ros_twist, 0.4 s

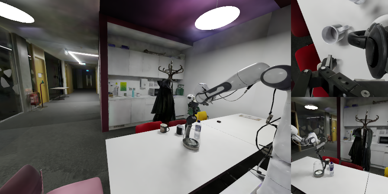R 619 -56 331, 36 -14 -92, -86 33 -39, 87. Camera -82 818 641, 89 -42 -15, -42 -91 4

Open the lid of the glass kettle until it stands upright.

twist: {linear: {x: 0.038, y: -0.014, z: 0.009}, angular: {x: 0.00, y: 0.00, z: 0.01}}
gripper: {position: 0.087}
